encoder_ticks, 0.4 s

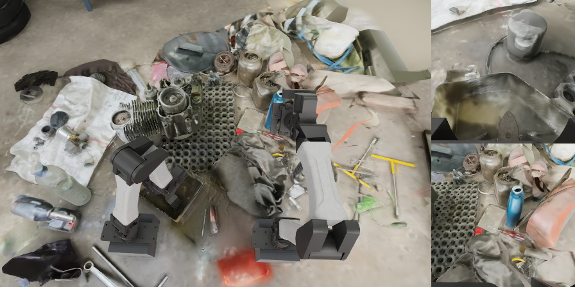R joints 1 72 71 -41 0 1, 335 -264 359, 74 1 -67, 1 -100 0, 73. L joints -35 117 26 3 -52 -85, 227 243 25, 48 63 -61, 78 -62 -3, 46. Camera -146 -41 1073, 49 2 -87, 4 -100 1
2059,2865,2850,1583,2050,2054,73,1651,3380,2346,2087,1451,1085,46

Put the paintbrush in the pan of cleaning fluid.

2059,2865,2850,1583,2050,2054,73,1647,3381,2361,2111,1443,1075,52
